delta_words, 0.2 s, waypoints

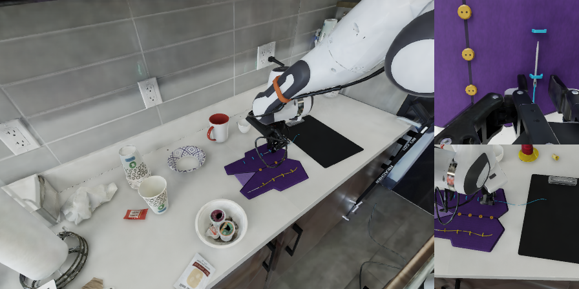R 195 611 668, 0 100 0, -44 0 90, 28. Camera 631, -4 65 76, 100 6 0

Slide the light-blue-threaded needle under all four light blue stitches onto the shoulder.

R left 11 near 5 tipaway 0 close 1
